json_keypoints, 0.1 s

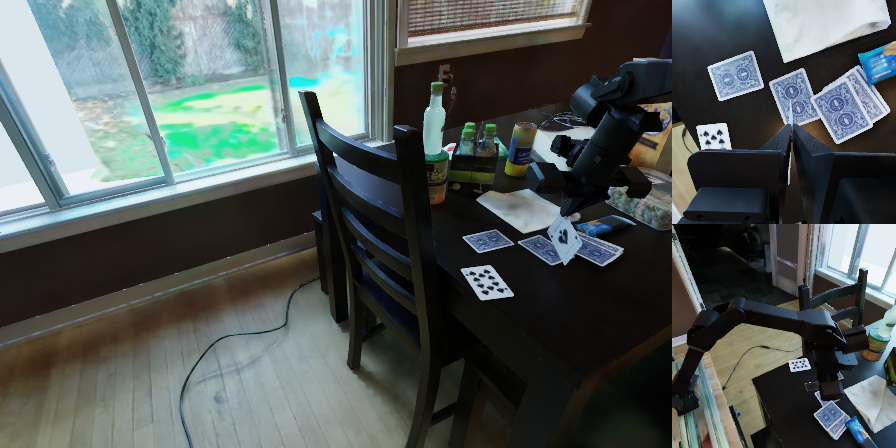R 426 -207 108, 24 -2 -97, -49 -87 -10, 0. Camera 111 418 464, 76 -37 -53, -46 -88 -6
{"arm": {"points": [398.2, -204.6, 224.3, 431.4, -198.5, 108.7, 421.6, -215.8, 106.7]}}

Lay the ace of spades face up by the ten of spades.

{"arm": {"points": [393.3, -196.9, 223.6, 431.8, -188.0, 109.9, 421.0, -204.6, 106.7]}}
